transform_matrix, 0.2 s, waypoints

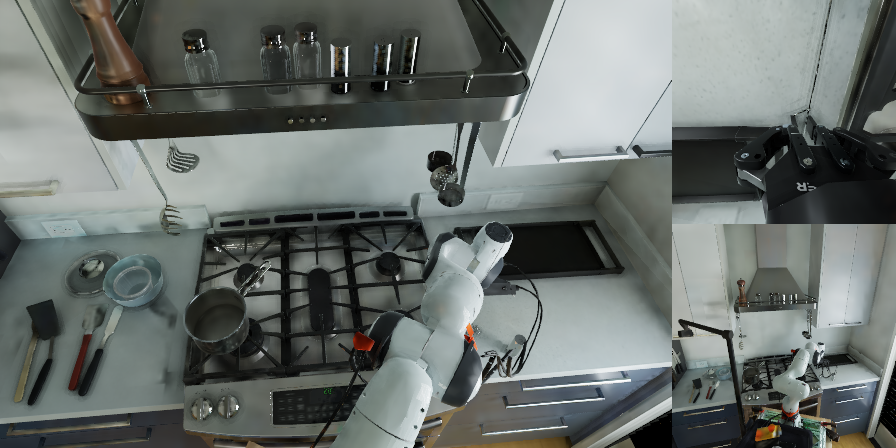R 795 -134 22, 16 7 -98, -41 91 0, 22. Camera -58 -45 1196, 60 25 -76, 38 -93 -1
matrix: -0.899 -0.407 0.160 0.795 -0.402 0.913 0.070 -0.134 -0.175 -0.002 -0.985 0.022; gripper: 0.022

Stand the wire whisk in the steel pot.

matrix: -0.900 -0.408 0.155 0.783 -0.402 0.913 0.071 -0.133 -0.170 0.002 -0.985 0.074; gripper: 0.000
